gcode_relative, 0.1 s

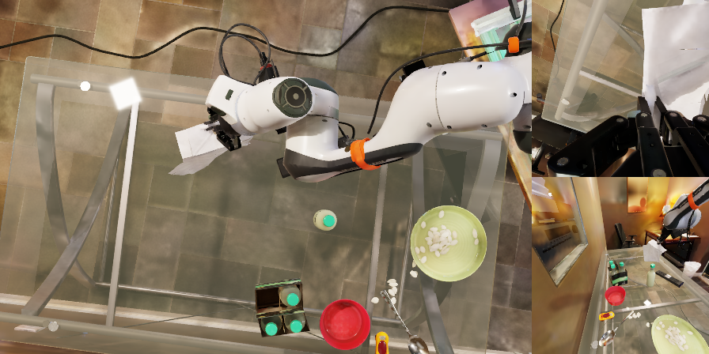R 779 -218 199, 46 -17 -87, 7 99 -15, 9. Camera 728 -5 1508, -1 -5 -100, -93 37 -1

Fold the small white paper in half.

G91 G1 X-0.3 Y13.6 Z-6.8 A0.0 B0.0 C0.0 S0.4
